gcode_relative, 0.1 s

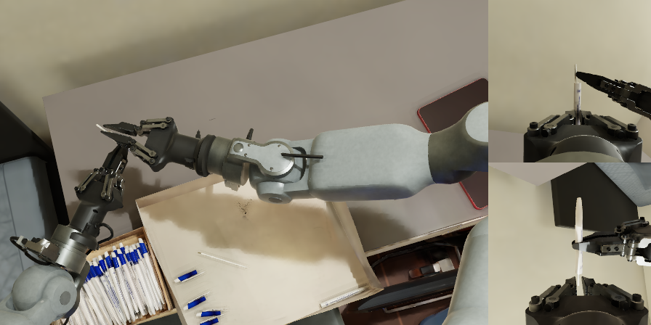R 536 94 264, 58 80 -14, -80 59 8, 12. L 519 79 213, 76 -65 -4, -55 -67 50, 9. Camera 152 -24 1248, 25 -8 -96, -32 -95 0

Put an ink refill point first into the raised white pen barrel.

T1 G91 G1 X2.0 Y2.2 Z1.1 A0.0 B0.0 C0.0 S12.3
T2 G91 G1 X0.0 Y0.0 Z0.0 A0.0 B0.0 C0.0 S0.0
